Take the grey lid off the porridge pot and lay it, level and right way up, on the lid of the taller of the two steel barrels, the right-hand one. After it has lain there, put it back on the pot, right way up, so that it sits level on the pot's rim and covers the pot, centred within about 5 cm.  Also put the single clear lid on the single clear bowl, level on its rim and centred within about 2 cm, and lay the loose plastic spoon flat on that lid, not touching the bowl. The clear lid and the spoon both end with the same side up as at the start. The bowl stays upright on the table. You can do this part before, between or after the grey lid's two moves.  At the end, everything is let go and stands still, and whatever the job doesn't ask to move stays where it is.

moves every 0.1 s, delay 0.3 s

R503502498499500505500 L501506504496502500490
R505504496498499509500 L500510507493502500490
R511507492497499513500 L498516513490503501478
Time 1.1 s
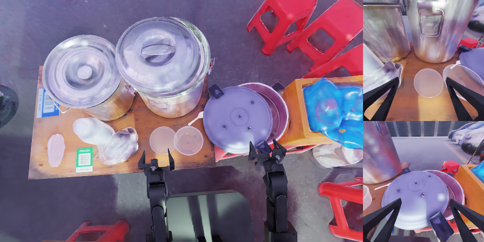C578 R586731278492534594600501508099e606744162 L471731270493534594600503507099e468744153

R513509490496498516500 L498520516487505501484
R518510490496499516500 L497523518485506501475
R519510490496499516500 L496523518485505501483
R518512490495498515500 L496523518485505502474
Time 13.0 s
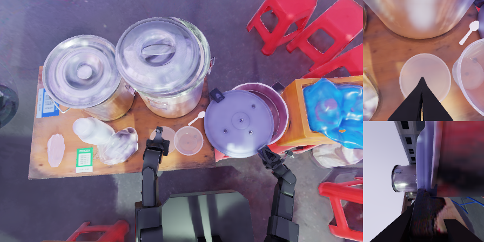C578 R597763272441501581500600499029e605744160 L474758286512582556598500480000e456735183

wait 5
R500498500501500500490
R500497500502500501490
R500496500503500502490
R500495501504500503490
R500492502505500504490
R500490503505501504490
R501487504506501505490
R501485504508502506490
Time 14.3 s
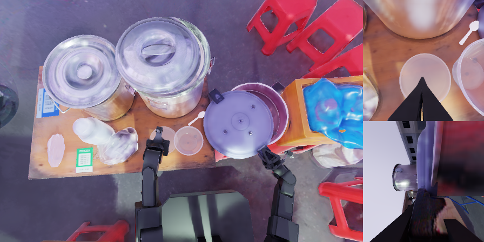C578 R597763271440498580499600502029e605744160 L474758286512582556598500480000e456735183

R502483506508503505490
R502479508509503506490
R502475509510503507490
R502472510512504507490
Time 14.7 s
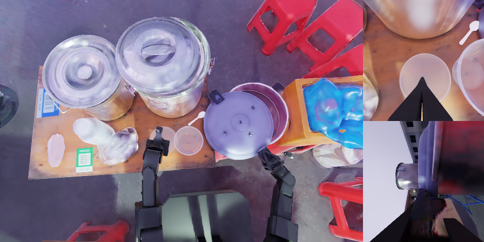C578 R596763270439492579495600505029e604744160 L474758286512582556598500480000e456735183

R502468511513505506490
R502465512514505507490
R502463512515505507490
R502462512514506506490
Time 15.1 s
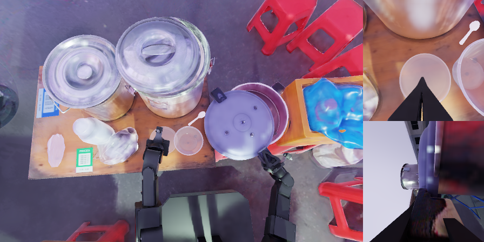C578 R596761269442483580488599512029e602745161 L474758286512582556598500480000e456735183

R503463511514506506490
R503462509515506506490
R503459510515506506490e496500510
R503460510514505506490e497500511
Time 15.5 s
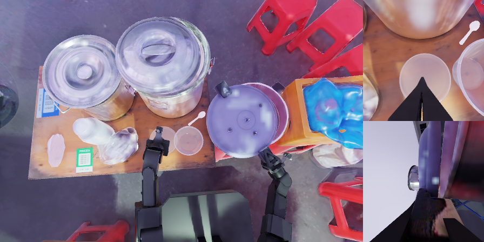C578 R596755270447471580482596522029e598745162 L474758286512582556598500480000e456735183

R501458508515504504490
R499456507515505504490
R500449508516507506490
R501444508518507506490
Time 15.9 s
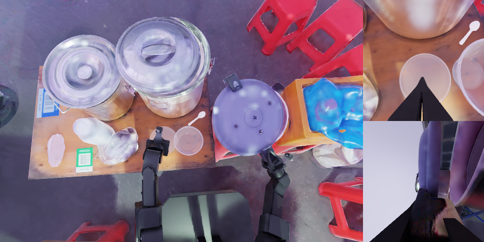C578 R597749270454460579477592533029e595746163 L474758286512582556598500480000e456735183

R503442507519507505490
R504442507518508505490e492500514
R502445506517507505490e493500512
R499448503516506504490
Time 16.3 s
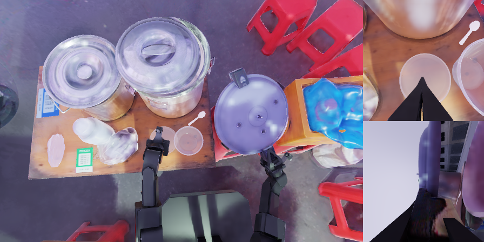C578 R595739271462447576473585546029e591746164 L474758286512582556598500480000e456735183

R496452503515504503490
R496453503514504503490
R499458503513504502490
R500462502512504502490e504499510
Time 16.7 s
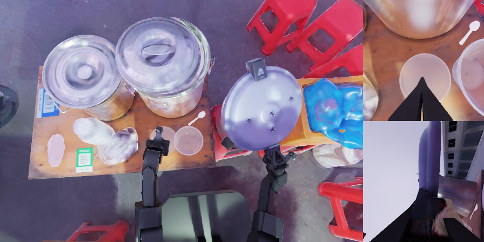C578 R596728271471436571473577557029e589746166 L474758286512582556598500480000e456735183

R500469502509503502490e506500508
R500475500507500499490
R502478499506500497490
R503479499506501498490
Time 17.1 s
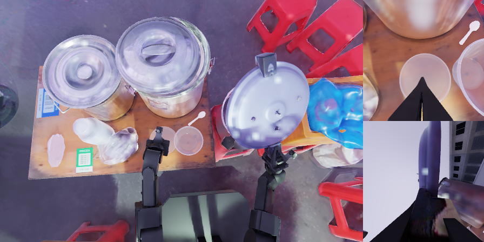C578 R595722272477431568472572563029e587746167 L474758286512582556598500480000e456735183

R504479499507501498490
R503479499507501498490
R503481501506501499490
R502486502504501500490
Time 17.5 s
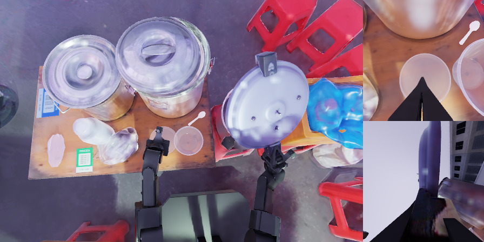C578 R595721272476430568472572564029e587746168 L474758286512582556598500480000e456735183

R501493501
hold
hold
hold
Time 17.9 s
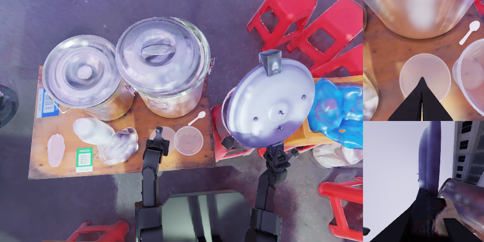C578 R595716272475427564473569568029e588746169 L474758286512582556598500480000e456735183

hold
R497497502
R494492503
R487483504
R481474504e500500501
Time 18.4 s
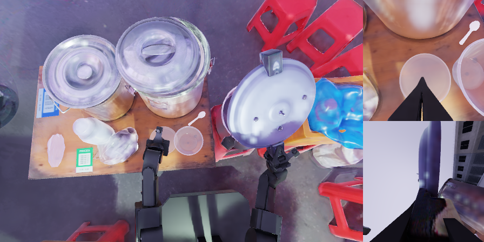C578 R595716272475427564473569568029e588746169 L474758286512582556598500480000e456735183

R474466504503498500490e500500504
R469463504503497499490
R470461505503499498490
R469457506503499500490e496499512
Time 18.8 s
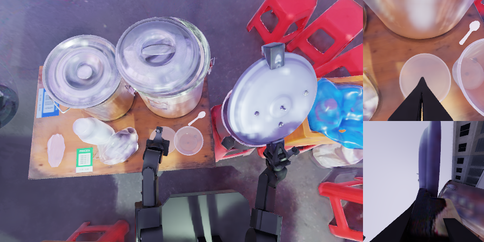C578 R591709275478428565472569567029e588746170 L474758286512582556598500480000e456735183

R466454507504499502490e499498515
R464455505505498499490
R463458506504498497490
R465461507503499500490e497496521
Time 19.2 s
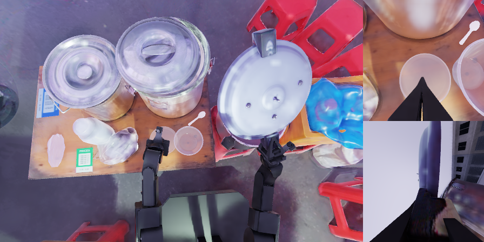C578 R581696279478428566471569566029e587745174 L474758286512582556598500480000e456735183

R463464507503499503490e498495523
R460466507504497499490
R459470507503497497490
R462473508e496493525
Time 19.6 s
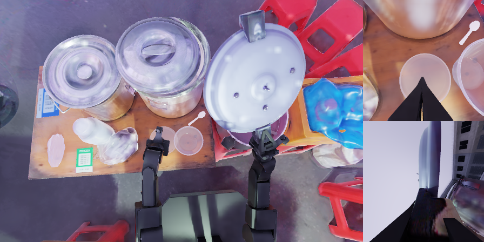C578 R568684284478428565471569566029e585744181 L474758286512582556598500480000e456735183

R466475507501498503490e498492525
R465477508502496499490
R463480509501497498490
R463482511e494489527
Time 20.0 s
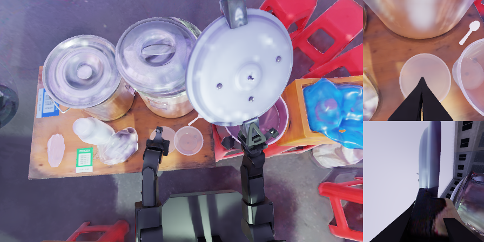C578 R555674288475428564470569566029e584741190 L474758286512582556598500480000e456735183

R472486507e502490523
R470484505502496498490
R468483507501497499490
R465481511500498501490
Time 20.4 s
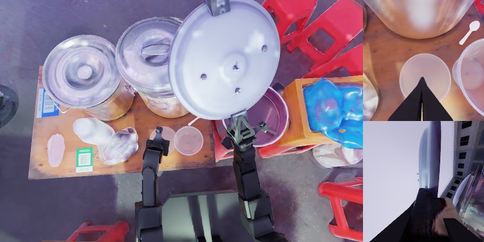C578 R543669293473428564470570565029e584738199 L474758286512582556598500480000e456735183

R471482507e496486525
R468481505501497501490e501483528
R465481506502496498490
R464481510
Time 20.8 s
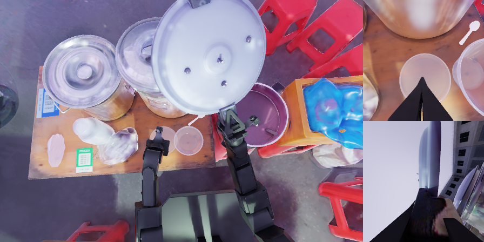C578 R533665297472429565468571563029e583734207 L474758286512582556598500480000e456735183

R461481510499498501490e483479526
R459479509499497500490e486476529
R466481505502496498490
R471483504502497500490
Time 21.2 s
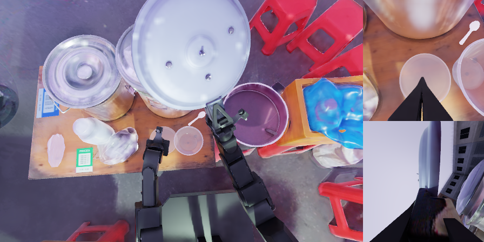C578 R522661301469431565467572561029e582728216 L474758286512582556598500480000e456735183

R472484507499498502490e487479520
R474485507498499501490e491478521
R476485503500498497490
R484489501499498497490
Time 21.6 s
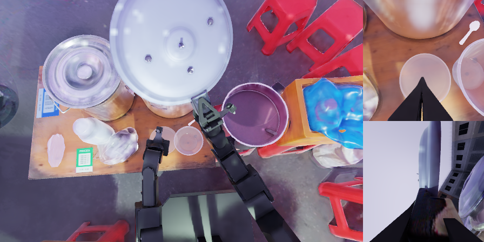C578 R511658305465433566466574558029e580721224 L474758286512582556598500480000e456735183

R489492504497499498490
R493492504495500499490e505487512
R494488503495499499490e508484515
R496485500498499495490
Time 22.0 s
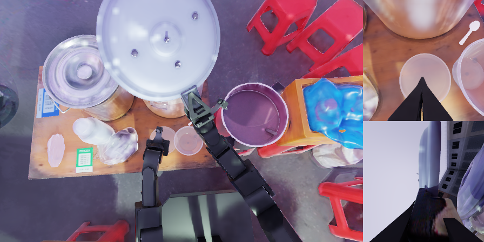C578 R504659308458440568470580552029e580716230 L474758286512582556598500480000e456735183

R497482498497499498490
R495480497497498500490
R497479498498499500490e504486511
R499478498498500500490e506485512
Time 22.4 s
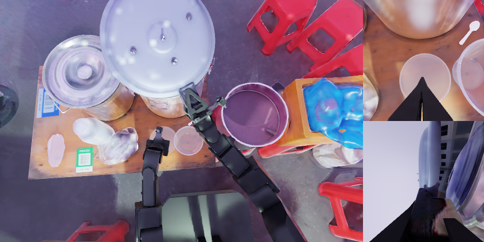C578 R503663312455454576476589540029e583713233 L474758286512582556598500480000e456735183

R499479498499500498490
R500481498498499500490
R498482498497499500490
R499480500498500500490
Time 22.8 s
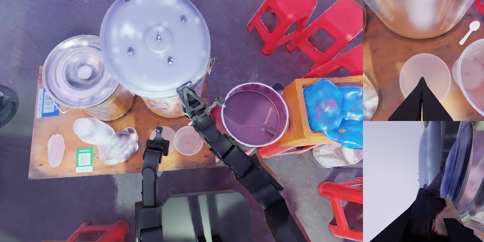C578 R502665313452465580481594530029e585710235 L474758286512582556598500480000e456735183

R501477501499501501490
R502475501499501502490
R502476500498500503490
R502477499499500503490
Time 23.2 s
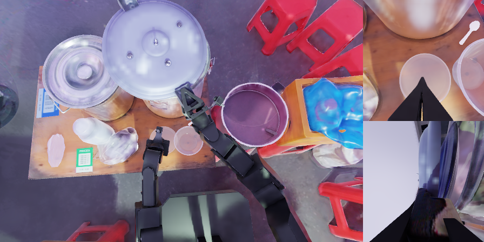C578 R500669314448477583487597519029e586708236 L474758286512582556598500480000e456735183

R501477499500501502490
R501478499499501503490e486501499
R501477500500501504490e485502497
R499478498500501505490
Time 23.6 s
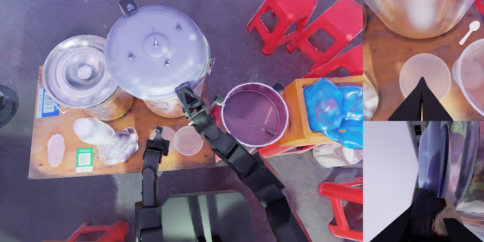C578 R500671314448486584491599510029e586708237 L474758286512582556598500480000e456735183

R495482494500499503490
R493485493500499503490
R494487495499500503490e484504496
R494490496499500503490e483505495
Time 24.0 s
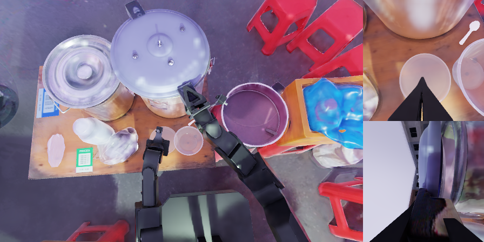C578 R502672316449492586493600505029e585708236 L474758286512582556598500480000e456735183

R493495496499500503490
R494499496498500502490
R494502497
R494503498498500501490
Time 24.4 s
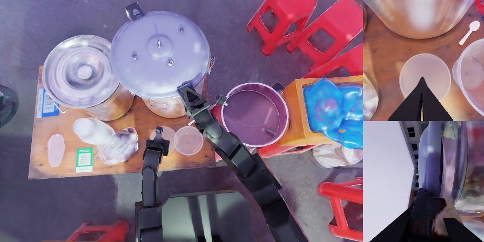C578 R502671315449493586492600503029e583709236 L474758286512582556598500480000e456735183

R494506498
R494508498497500501490
R494510499496500500490
R494511499496500500490
R494511500496500500490
R494511500497500500490e488507493
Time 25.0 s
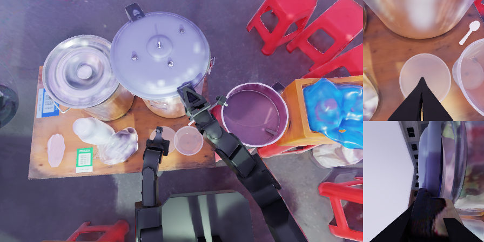C578 R502671315449494586493600502029e583709236 L474758286512582556598500480000e456735183

R495511500497500500530e488507493
R493511499496500501530
R494511500496500500526
R496513501496501500506
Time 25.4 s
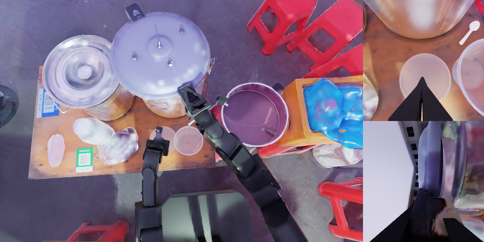C578 R502670315448494585493600502032e582709235 L474758286512582556598500480000e456735183

R497512502497501500500
R498511502
R500511503
R500509502
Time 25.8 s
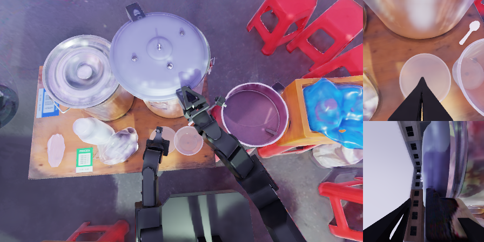C578 R500670314448495585491600501058e580710235 L474758286512582556598500480000e456735183

R501509502
R501508502
R501505501
R501502501
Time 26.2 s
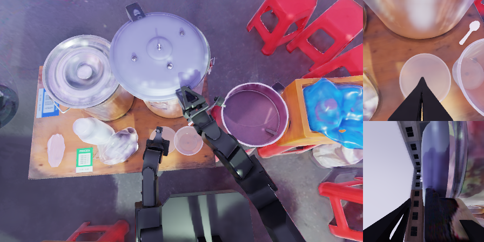C578 R500671314448495585491600500058e580710234 L474758286512582556598500480000e456735183

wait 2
R505501493 L500508500
R509501486 L499515501
R515499477 L499522499
R521496473 L500525498
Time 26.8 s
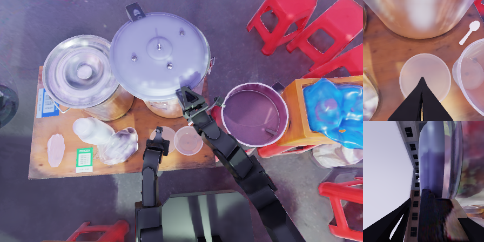C578 R500673314448497585492600499058e580712233 L474758287512581557598500480000e456735183

R526497472 L501525497
R524496471 L501524497
R527494473e512518482 L502517496
R532493475e513518482 L502511496
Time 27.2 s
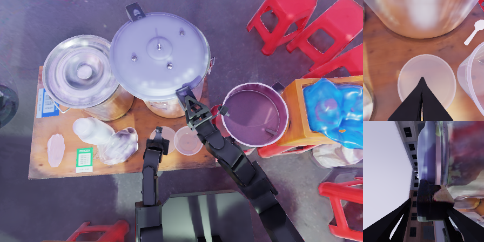C578 R506674304448498586493600498058e583717228 L474764288512581558598500480000e456735183

R525493486 L503508496
R526492490 L502508491
R533493490 L501508486
R531493492e514508491 L501508485
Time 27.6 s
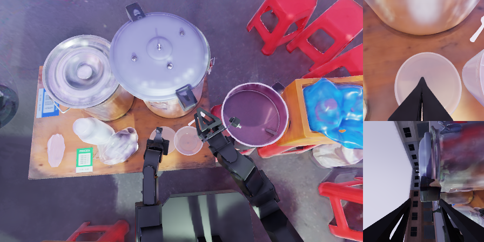C578 R514674295448497586491600498058e587723222 L473766288512581557598500480000e456736183

R531495491e510509488 L498508478
R532495488 L495508470
R525491489 L494509473
R515494495 L494508471
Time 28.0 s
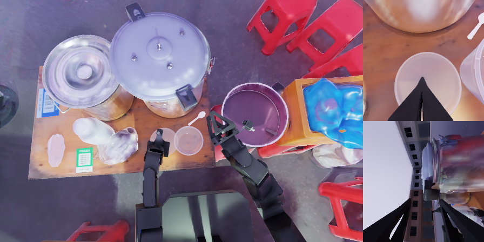C578 R525674293449498586493600498058e592726219 L474766285512581558598500480000e456736179

R505498498e497502497 L494508465
R502499497e495503497 L492509459
R502498498 L493508464
R497496496 L495508473
